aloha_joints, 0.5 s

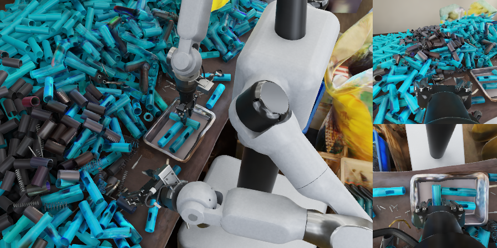R joints -137 -75 69 115 0 -9 -41, 291 -57 27, 0 0 -100, 10 100 0, 29. L joints 120 -71 -69 -137 -27 29 30, 296 316 156, 78 -23 -58, -28 -96 2, 88. Camera -105 830 1217, 26 -57 -78, -91 -41 0
[2.096, -1.233, -1.197, -2.384, -0.472, 0.507, 0.520, 1.00, -2.394, -1.301, 1.207, 2.013, 0.005, -0.159, -0.714, 0.33]

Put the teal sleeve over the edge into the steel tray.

[2.096, -1.233, -1.197, -2.384, -0.472, 0.507, 0.520, 1.00, -2.376, -1.192, 1.146, 2.067, -0.080, -0.133, -0.696, 0.23]
